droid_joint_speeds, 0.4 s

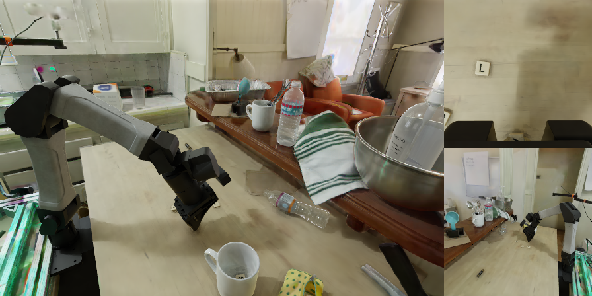R joints -33 98 68 -38 -13 -29, 307 -178 14, 43 -1 -91, -2 -100 0, 15. Camera 125 -590 488, 48 74 -47, 85 -53 3

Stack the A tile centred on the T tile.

[0.03, -0.22, 0.15, -0.07, 0.02, 0.06, 0.88]
